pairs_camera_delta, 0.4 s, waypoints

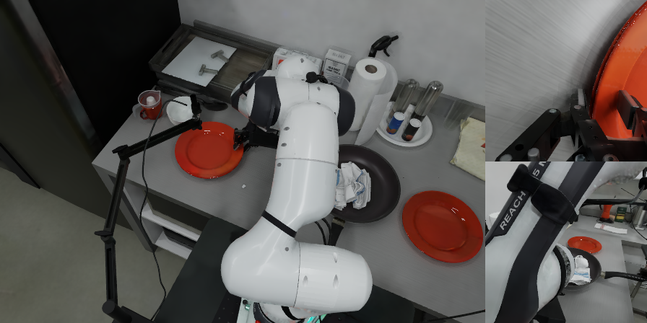R -8 -51 1395, -46 55 70, -88 -16 -45, 38. Camera 1162, 0 -55 -84

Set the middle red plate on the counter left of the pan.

position x=+0 y=-1 z=+8 rotation rx=+0.4 ry=+1.5 rz=+1.4 grip=-6
